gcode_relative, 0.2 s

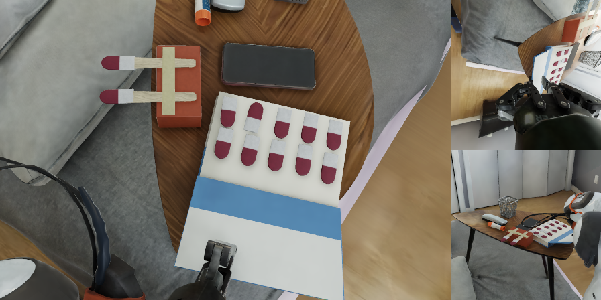R 302 -495 68, 48 -21 -85, 86 -9 51, 30. Camera 299 -480 629, 27 0 -96, 10 -99 3

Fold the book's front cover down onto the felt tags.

G91 G1 X15.5 Y-2.6 Z20.8 A-1.1 B5.1 C-0.4 S25.9
